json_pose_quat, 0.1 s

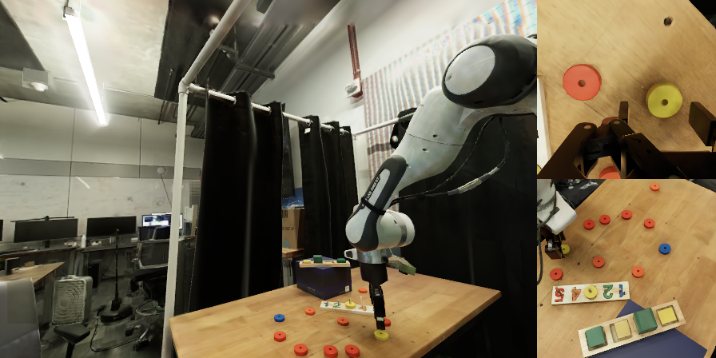R 437 -64 39, -3 0 -100, -71 71 2, 56. Camera -62 505 381, 90 -42 14, -41 -91 -5
{"arm": {"position": [0.437, -0.064, 0.039], "rotation": [0.011, 0.383, -0.924, -0.006], "gripper": 0.056}}

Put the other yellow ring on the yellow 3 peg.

{"arm": {"position": [0.432, -0.059, 0.040], "rotation": [0.000, 0.375, -0.927, -0.002], "gripper": 0.055}}
